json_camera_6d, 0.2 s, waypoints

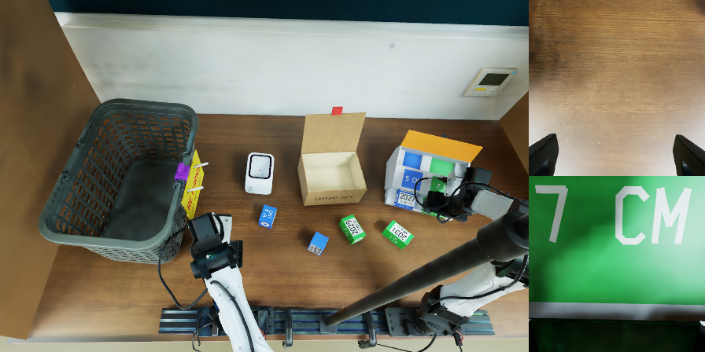R 561 104 1019, 7 17 98, 97 24 -11, 78. L -118 205 856, -5 13 99, 100 0 5, 75. Camera 940, 4 -54 -84
{"right": {"position": [0.561, 0.104, 1.019], "rotation": [0.251, -0.957, 0.144, 0.966, 0.238, -0.106], "gripper": 0.078}, "left": {"position": [-0.118, 0.205, 0.856], "rotation": [-0.004, -0.991, 0.130, 0.999, 0.003, 0.051], "gripper": 0.075}}

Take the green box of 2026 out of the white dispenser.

{"right": {"position": [0.561, 0.102, 1.018], "rotation": [0.253, -0.957, 0.144, 0.965, 0.239, -0.106], "gripper": 0.072}, "left": {"position": [-0.118, 0.205, 0.856], "rotation": [-0.003, -0.992, 0.129, 0.999, 0.004, 0.049], "gripper": 0.076}}
